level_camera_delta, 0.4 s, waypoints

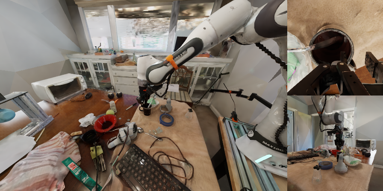R 3 397 517, 0 100 0, -66 0 -75, 30. Camera 518, 0 52 85, 100 0 0

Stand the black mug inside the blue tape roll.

R504540501500500500499
